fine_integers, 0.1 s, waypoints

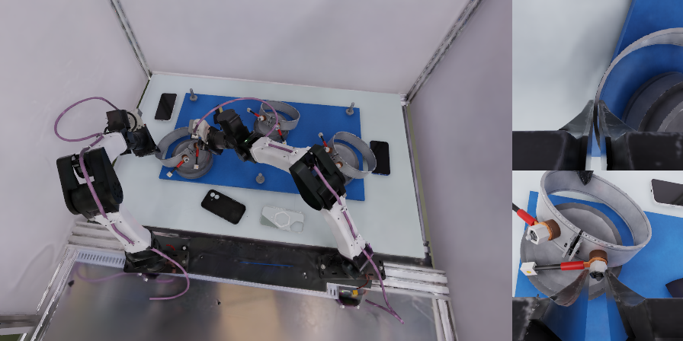R 381 190 119, 21 89 -41, 95 -9 29, 17. L 396 375 55, 57 -12 -81, 23 -92 30, 5. Camera -149 -25 937, 47 3 -88, 3 -100 -1
38087,19033,11855,-15222,-16779,-12862,1738,39631,37542,5549,27550,4640,8390,491

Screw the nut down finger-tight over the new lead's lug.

37761,19040,12018,-16677,-13862,-11088,26,39628,37583,5540,27560,4614,8362,0
